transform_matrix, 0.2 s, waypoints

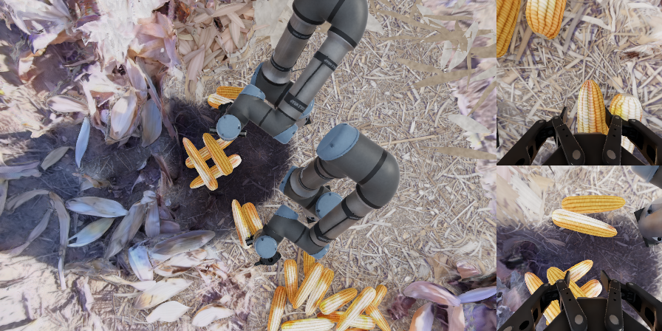R 297 -179 136, 3 -9 -100, -93 37 -6, 67. L 276 262 23, 0 0 -100, 100 6 0, 75. Camera 282 29 1469, -2 -5 -100, -96 27 1
right matrix: -0.371 -0.928 0.032 0.297 -0.926 0.366 -0.093 -0.179 0.075 -0.064 -0.995 0.136; gripper: 0.067
left matrix: -0.062 0.998 0.001 0.276 0.998 0.062 0.003 0.262 0.003 0.001 -1.000 0.023; gripper: 0.075

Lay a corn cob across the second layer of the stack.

right matrix: -0.780 -0.625 0.014 0.250 -0.625 0.780 -0.018 -0.246 0.001 -0.023 -1.000 0.131
left matrix: -0.054 0.999 0.008 0.278 0.999 0.054 0.000 0.232 -0.001 0.008 -1.000 0.023; gripper: 0.070
